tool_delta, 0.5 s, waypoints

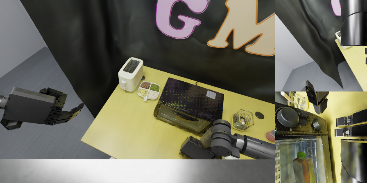R 387 786 211, 59 35 73, 69 -69 -23, 48, tips -107 -45 147, -126 -95 148, -104 -115 149, -51 -80 41, -34 -101 43. L -401 486 319, -29 33 90, 96 4 29, 163, tips -105 6 160, -199 182 118, -177 207 118, -47 84 40, -29 104 40. Base. Camera 850, 0 81 59, 100 0 0

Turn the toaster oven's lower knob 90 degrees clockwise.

R506501517499500499498t500500500i500500500m500500500r500500499l500500500 L500500500500500500499t500500500l500500499 B500500500
